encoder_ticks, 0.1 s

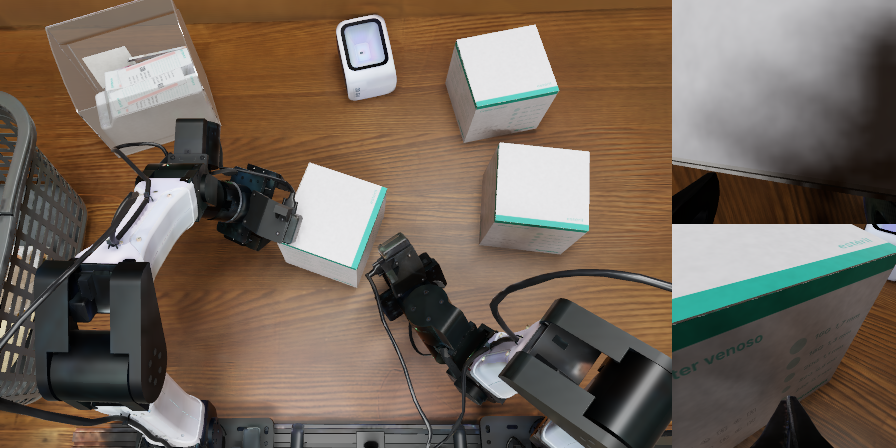R joints 49 100 13 60 20 2, 275 -19 72, 81 43 -39, 52 -84 14, 0. L joints -2 103 60 -34 32 110, 346 145 74, 18 -54 -82, -86 31 -40, 70. Camera 30 24 915, 33 3 -94, -1 -100 -4
2607,3183,2201,2726,2272,2066,0,2024,3216,2734,1657,2409,3294,70

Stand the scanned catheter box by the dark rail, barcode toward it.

2626,3194,2249,2706,2297,2069,0,1987,3186,2713,1690,2422,3250,71
